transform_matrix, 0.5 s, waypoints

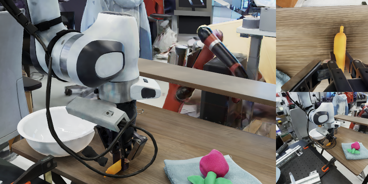R 491 66 17, 0 0 -100, 0 100 0, 20. Camera -37 -376 459, 75 56 -36, 60 -80 0
matrix: -1.000 0.001 0.002 0.491 0.001 1.000 0.004 0.066 -0.002 0.004 -1.000 0.017; gripper: 0.020

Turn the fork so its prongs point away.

matrix: -1.000 0.006 -0.001 0.491 0.006 1.000 0.006 0.066 0.001 0.006 -1.000 0.016; gripper: 0.005
